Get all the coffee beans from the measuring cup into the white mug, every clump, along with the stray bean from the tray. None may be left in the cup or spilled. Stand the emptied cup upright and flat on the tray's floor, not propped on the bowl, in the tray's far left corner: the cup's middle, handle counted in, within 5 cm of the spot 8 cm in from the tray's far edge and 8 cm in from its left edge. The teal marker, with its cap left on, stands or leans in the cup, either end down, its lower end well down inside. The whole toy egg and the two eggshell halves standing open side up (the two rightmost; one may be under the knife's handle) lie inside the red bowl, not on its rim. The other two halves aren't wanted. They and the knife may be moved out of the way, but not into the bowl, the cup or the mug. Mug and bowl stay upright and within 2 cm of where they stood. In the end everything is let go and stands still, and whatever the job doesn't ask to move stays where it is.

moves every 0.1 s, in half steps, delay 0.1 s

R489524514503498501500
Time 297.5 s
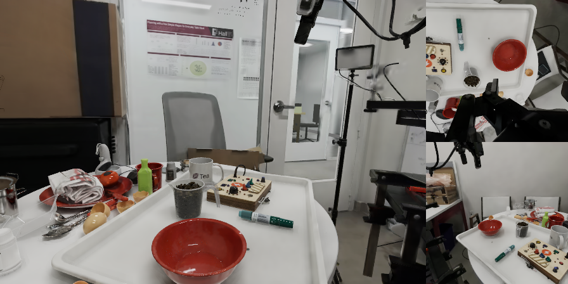C510 R533474353470594485470476408082e659378322

R477548529505496502500
R476548532506494504500
R470562539506492504500
R464568544509492505500
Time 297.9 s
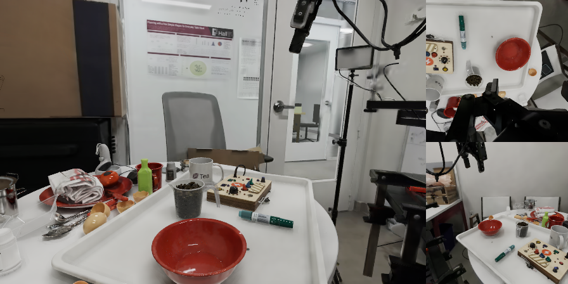C510 R531479356469594487471478407082e655377324

R459576547509490505500
R456582551509490505500
R454584552509490505500
R450582553509490505500
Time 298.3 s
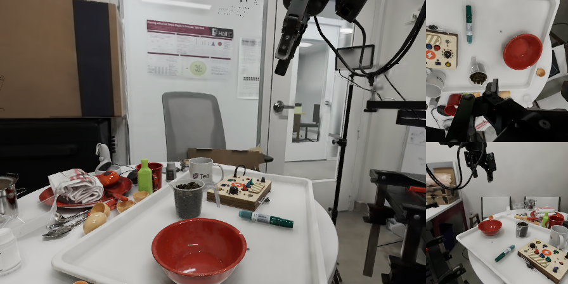C510 R527489362468594490475481405082e643373329

R448580557510490506500
R444578559510490506500
R446580562512490505500
R445580565513490503500
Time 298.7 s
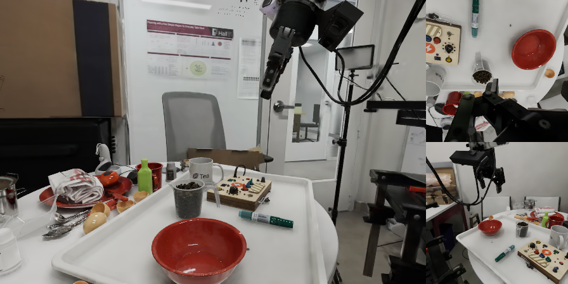C510 R522501368465593491479484404082e627372335

R445582565515490504500
R444582568515490504500
R444582568515490504500
R443584570517490503500
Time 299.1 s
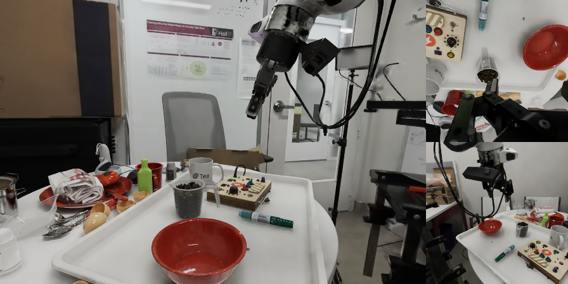C510 R517512375463593493483486402082e608374336

R443582570517490503500
R444584568517490503500
R448582566515492504500
R450574562513492505500
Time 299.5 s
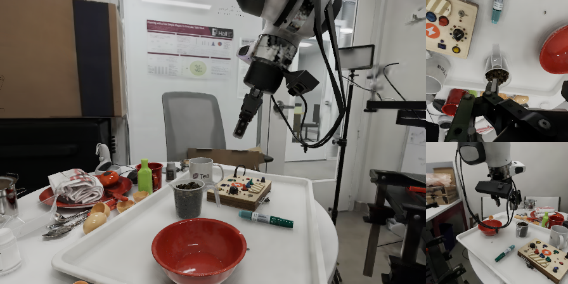C510 R511524382462593497488492401082e591380337

R456560555513494503500
R460548546511494504500
R465536537509494505500
R468528531509496505500
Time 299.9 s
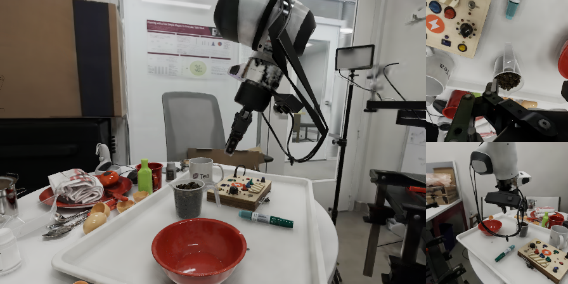C510 R507534388462592499491495401082e580388340

R474522528506496504500
R477518525506498504500
R478514524506498504500
R479514521506498504500
